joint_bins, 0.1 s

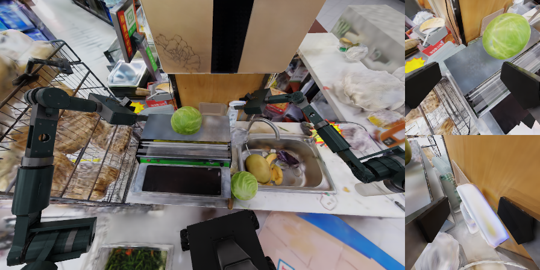R joints -47 74 73 -52 65 54 -55, 817 -233 226, 59 57 -58, 70 -72 0, 64. L joints -142 -80 113 -74 -45 85 25, 760 284 360, 39 -48 -79, -78 -63 0, 79. Torso joints 213. Base. Camera 325 88 806, 50 -10 -86, -23 -97 -3

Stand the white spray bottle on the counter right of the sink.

130 131 128 135 128 126 124 183 128 128 128 128 128 128 128 255 128 128 128 128
